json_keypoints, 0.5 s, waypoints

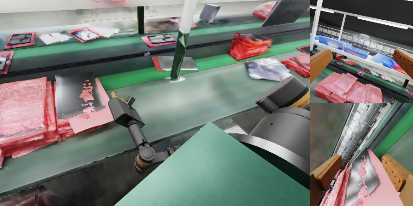R 499 -226 151, 98 -22 -2, -14 -52 -84, 48. L 226 493 651, 96 -2 28, -10 -95 30, 72. Base. Head -41 50. Camera 89 -41 612, 47 -47 -75, -65 -76 6
{"right": {"points": [381.7, -200.0, 153.3, 503.5, -208.2, 179.4, 494.2, -244.0, 121.9]}, "left": {"points": [110.6, 495.4, 616.6, 220.9, 449.7, 664.3, 230.5, 537.0, 636.9]}, "base": [0.0, 0.0, 0.000], "head": [-0.713, 0.874]}

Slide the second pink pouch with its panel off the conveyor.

{"right": {"points": [391.8, -284.8, 179.4, 514.0, -294.8, 202.0, 499.7, -342.8, 156.4]}, "left": {"points": [110.4, 495.6, 616.8, 220.7, 449.9, 664.4, 230.3, 537.2, 636.8]}, "head": [-0.714, 0.872]}
